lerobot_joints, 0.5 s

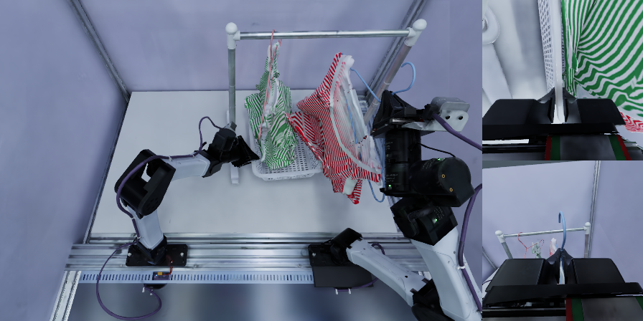R joints 33 39 73 -7 34 -12, 208 -287 553, 92 -7 38, -5 -100 -6, 4. L joints -37 105 55 15 11 -58, 344 -28 93, 53 -63 -56, 0 -66 75, 14. Camera -175 3 951, 51 2 -86, 0 -100 -2
{"right_j1.pos": 33.0, "right_j2.pos": 39.2, "right_j3.pos": 72.8, "right_j4.pos": -7.1, "right_j5.pos": 34.3, "right_j6.pos": -12.3, "right_grip.pos": 5, "left_j1.pos": -37.0, "left_j2.pos": 104.9, "left_j3.pos": 55.3, "left_j4.pos": 14.7, "left_j5.pos": 10.8, "left_j6.pos": -57.7, "left_grip.pos": 16}

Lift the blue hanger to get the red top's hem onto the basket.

{"right_j1.pos": 41.7, "right_j2.pos": 44.6, "right_j3.pos": 82.0, "right_j4.pos": -8.0, "right_j5.pos": 42.1, "right_j6.pos": -18.0, "right_grip.pos": 0, "left_j1.pos": -37.1, "left_j2.pos": 104.9, "left_j3.pos": 55.3, "left_j4.pos": 14.1, "left_j5.pos": 10.7, "left_j6.pos": -57.5, "left_grip.pos": 0}
